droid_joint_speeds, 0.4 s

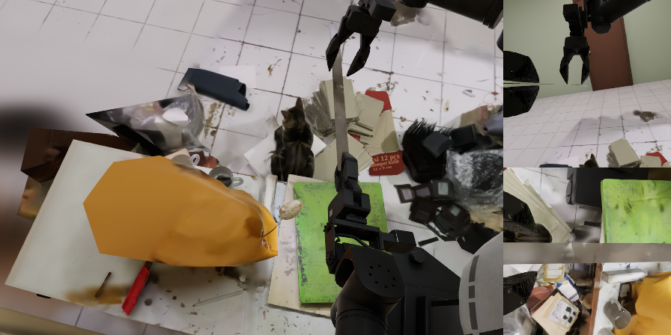R joints -10 -79 10 -57 -22 -39 87, 365 -554 242, 17 49 -85, 98 2 21, 49. L joints 77 167 54 -112 -9 16 17, 339 -263 311, 8 -96 -27, 19 28 -94, 2. Camera 481 103 1050, 7 -38 -92, -98 -19 0

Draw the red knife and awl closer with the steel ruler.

[0.15, -0.47, 0.17, -0.20, -0.51, 0.05, 0.06, 0.46, 0.01, -0.06, 0.12, -0.01, 0.06, 0.03, -0.16, 1.00]
